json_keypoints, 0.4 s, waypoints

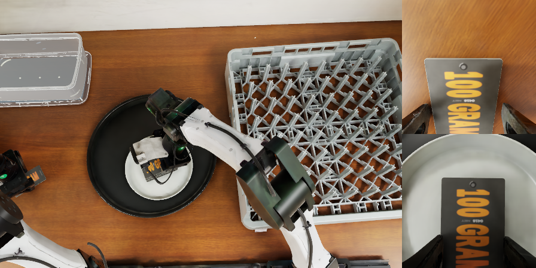R 289 105 54, -17 40 -90, 93 37 -1, 48. L 263 486 13, 0 0 -100, 84 54 0, 60. Camera 23 -7 900, 37 1 -93, -3 -100 -2
{"right": {"points": [308.5, 57.5, 162.2, 256.7, 92.5, 54.2, 320.4, 117.5, 53.5]}, "left": {"points": [262.7, 486.2, 133.4, 296.5, 507.6, 13.3, 229.0, 463.9, 13.5]}}

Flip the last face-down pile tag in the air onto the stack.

{"right": {"points": [308.5, 57.5, 162.2, 248.3, 89.2, 54.3, 328.8, 120.8, 53.4]}, "left": {"points": [262.1, 485.1, 131.6, 290.1, 502.6, 11.6, 234.6, 466.8, 11.6]}}
